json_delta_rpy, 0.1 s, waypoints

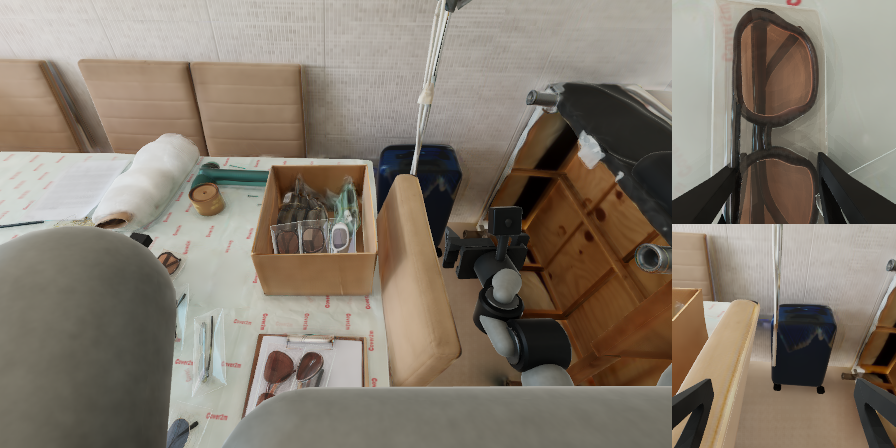R 486 -197 225, 98 0 -18, 1 -100 4, 89. L 507 491 17, 51 -12 -85, -22 -97 1, 44. Base. Camera 64 61 683, 70 0 -72, 0 -100 0

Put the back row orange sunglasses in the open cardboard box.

{"right": {"position": {"x": 0.1, "y": 0.0, "z": -0.3}}, "left": {"position": {"x": 15.2, "y": -43.1, "z": 103.3}, "rotation": {"roll": -0.6, "pitch": 0.1, "yaw": -0.1}, "grip": 0.43}}
